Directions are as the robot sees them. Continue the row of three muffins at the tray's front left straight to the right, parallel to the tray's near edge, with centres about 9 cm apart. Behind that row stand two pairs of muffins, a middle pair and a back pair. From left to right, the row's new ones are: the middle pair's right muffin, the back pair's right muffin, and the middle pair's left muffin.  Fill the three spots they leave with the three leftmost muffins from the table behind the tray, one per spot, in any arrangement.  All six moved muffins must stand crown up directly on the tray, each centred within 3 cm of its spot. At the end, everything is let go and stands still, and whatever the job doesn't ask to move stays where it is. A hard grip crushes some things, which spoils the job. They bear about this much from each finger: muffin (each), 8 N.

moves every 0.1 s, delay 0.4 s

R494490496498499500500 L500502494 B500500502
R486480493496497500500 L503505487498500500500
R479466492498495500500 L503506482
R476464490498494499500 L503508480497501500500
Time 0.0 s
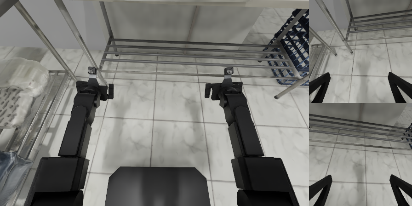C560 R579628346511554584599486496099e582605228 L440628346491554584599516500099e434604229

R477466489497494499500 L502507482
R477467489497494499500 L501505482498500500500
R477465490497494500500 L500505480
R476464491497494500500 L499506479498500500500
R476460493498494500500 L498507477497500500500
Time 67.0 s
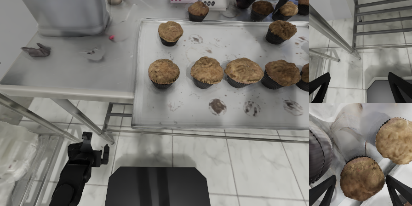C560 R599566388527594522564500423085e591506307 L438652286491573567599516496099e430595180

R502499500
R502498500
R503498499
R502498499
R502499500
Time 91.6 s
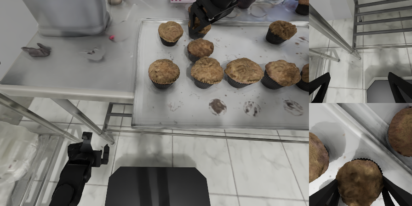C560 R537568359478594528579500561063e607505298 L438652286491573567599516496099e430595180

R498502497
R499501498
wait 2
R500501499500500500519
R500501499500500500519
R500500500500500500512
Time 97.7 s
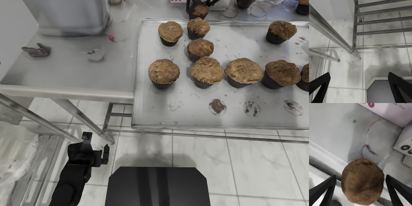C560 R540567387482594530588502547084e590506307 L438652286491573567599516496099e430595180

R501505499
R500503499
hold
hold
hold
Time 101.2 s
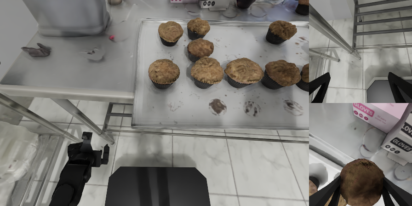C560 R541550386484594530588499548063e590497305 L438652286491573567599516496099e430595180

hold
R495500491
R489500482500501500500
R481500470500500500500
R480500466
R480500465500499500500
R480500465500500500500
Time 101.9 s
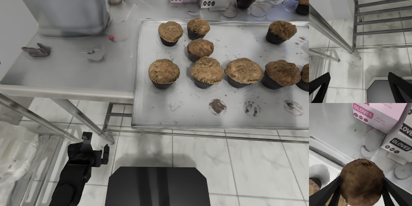C560 R539548385485594531589500546063e590496305 L438652286491573567599516496099e430595180

R479500464500500500500
R480500465500500500500
R481500465
R480500465500500500500
R479500465
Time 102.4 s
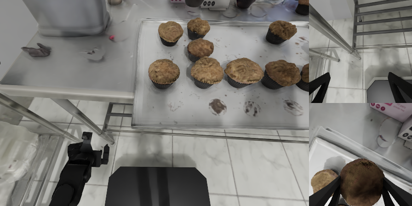C560 R530548372486594532591500541063e592494303 L438652286491573567599516496099e430595180

R477500465500499500500
R474500463500499500500
R475500464500499499500
R476502464500499499500
R476503464501499500500e485507508
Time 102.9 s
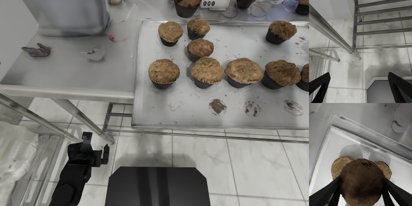C560 R522548357487594532593501536063e592492303 L438652286491573567599516496099e430595180

R477504465500499500500e485509508
R478514468
R481521471500498500500
R488529479
R493531487
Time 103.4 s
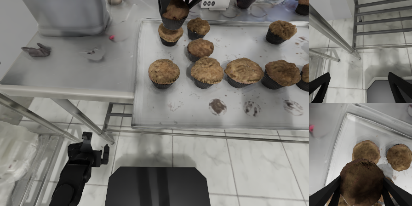C560 R512548342488594533595501531063e586492305 L438652286491573567599516496099e430595180

R499526495
R500521497
R500519498
R500519497
R500517497
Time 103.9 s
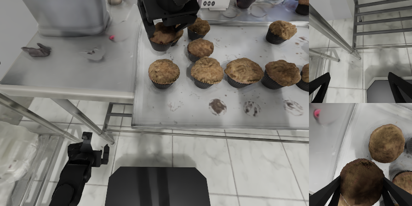C560 R505557333487594532595502532063e580500309 L438652286491573567599516496099e430595180

R500514497
R500510497
R500510497
R500511497
R500513497
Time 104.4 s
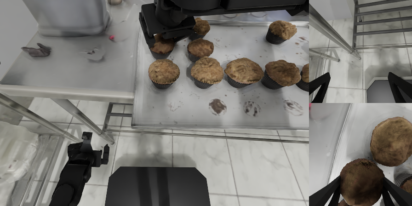C560 R505564333487594532595502531063e580506310 L438652286491573567599516496099e430595180

R500511497
R500508497
R500505498
R500505498
R500505498
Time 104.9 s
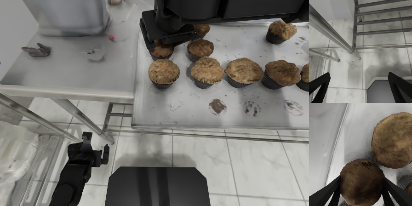C560 R505566333487594532595502531063e580508311 L438652286491573567599516496099e430595180

R500505498
R500504497
R499502497
R500502498
R500502499
R500502499
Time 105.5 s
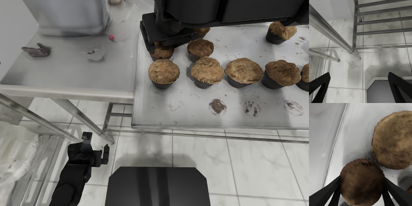C560 R505568333488594533595501532063e580509311 L438652286491573567599516496099e430595180

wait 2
R500501499500500499519
R500501499500500499519
R499499500500500500512
R500497502
R501497502
R501497502
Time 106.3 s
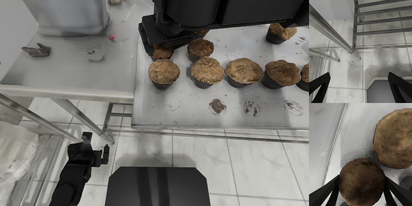C560 R505569332488594533595501532074e580509311 L438652286491573567599516496099e430595180

R500487502
R500477502
R500461504
R500453503
R499450503
R500452503
R500461504
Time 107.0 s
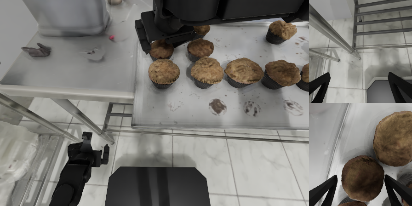C560 R505564332489594532594500533080e579505310 L438652286491573567599516496099e430595180

R501468505
R501483503
R502492504
R502497503
R502498503
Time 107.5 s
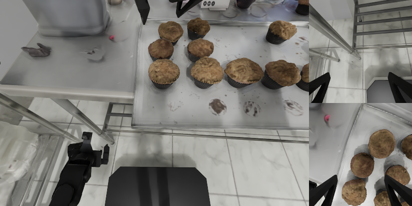C560 R505544332488594533594500534080e580490307 L438652286491573567599516496099e430595180

R502498502
R502498502
R502498502
R502498502
R501498501
hold
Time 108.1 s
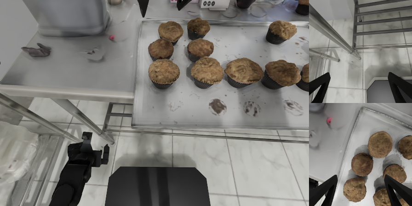C560 R504541332488594533594500533080e580488306 L438652286491573567599516496099e430595180

hold
hold
hold
hold
hold
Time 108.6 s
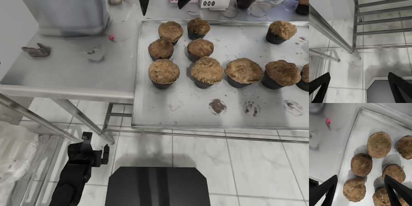C560 R505541332488594533595500533080e580487305 L438652286491573567599516496099e430595180

hold
hold
hold
hold
hold
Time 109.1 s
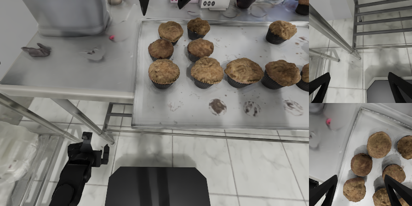C560 R505541332488594533595500533080e580487305 L438652286491573567599516496099e430595180

hold
hold
hold
hold
hold
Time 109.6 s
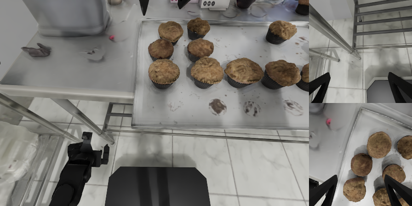C560 R505541332488594533595500533080e580487305 L438652286491573567599516496099e430595180

done
